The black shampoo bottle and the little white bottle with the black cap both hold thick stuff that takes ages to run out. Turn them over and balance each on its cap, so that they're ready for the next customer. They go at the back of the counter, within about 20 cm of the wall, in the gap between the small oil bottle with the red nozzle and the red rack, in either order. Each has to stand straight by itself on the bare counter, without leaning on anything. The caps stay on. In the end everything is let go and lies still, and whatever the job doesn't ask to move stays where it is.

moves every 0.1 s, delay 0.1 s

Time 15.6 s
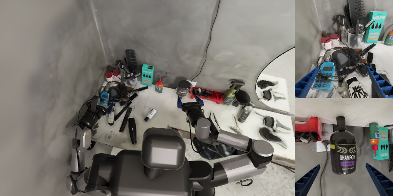C559 R566732393489533594401498489100e624689290 L435740390532526591595500467101e412756272

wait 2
R497502498496502500500
R493503497493503500500
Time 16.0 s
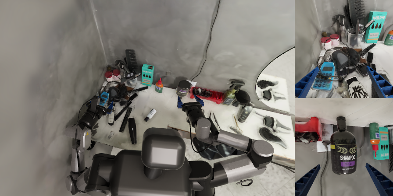C559 R566733393490535593400498491100e624689290 L435740390532526591595500467101e412756272

R480501496486505501500
R475503494479508501500
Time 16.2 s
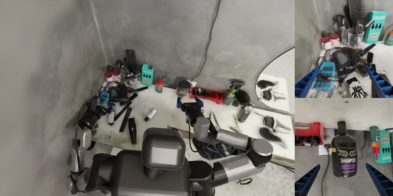C559 R565735392494543590400497495100e623689293 L435740390532526591595500467101e412756272

R466497494476508503492
R464498493474510504492
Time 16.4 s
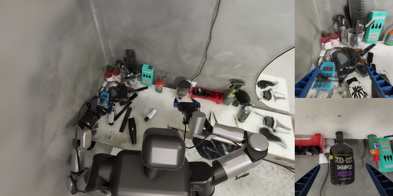C559 R561738390499558581400495503099e618688301 L435740390532526591595500467101e412756272

R463498493473510505491
R463500493473509507495
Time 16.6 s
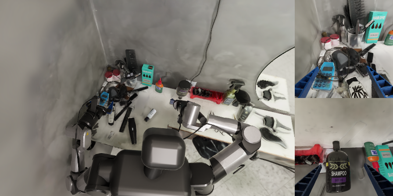C559 R554739388503574567401492512093e611686311 L435740390532526591595500467101e412756272

R465500493473510509493
R465502492473510510495
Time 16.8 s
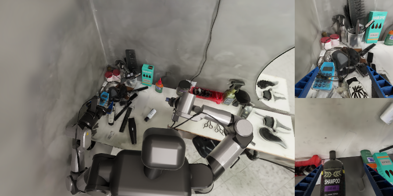C559 R547740386502586551403490522088e603685319 L435740390532526591595500467101e412756272

R466504492473509511493e461490521
R466505492473509512495e463489517
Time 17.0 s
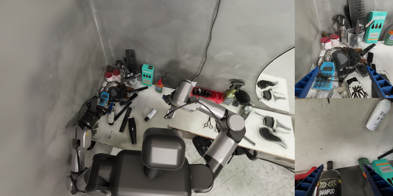C559 R540741384497595532406487531084e596684324 L435740390532526591595500467101e412756272

R469504493475510513493
R469505491475509514495
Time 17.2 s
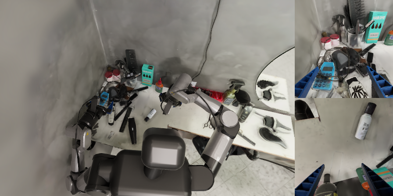C559 R534742382489598514410484540080e589682328 L435740390532526591595500467101e412756272

R469508491475508515493
R470509493477508515495
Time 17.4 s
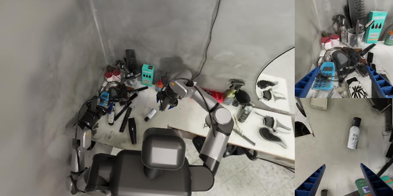C559 R527743380477597497414481548076e583683330 L435740390532526591595500467101e412756272

R474515492483507512500
R479520493488505508500
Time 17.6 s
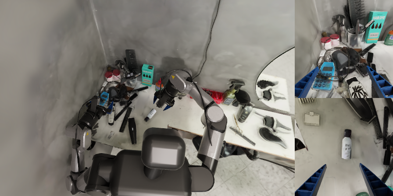C559 R520745378466593484419479555073e577684333 L435740390532526591595500467101e412756272

R485520492493502505500
R490516494497501502500
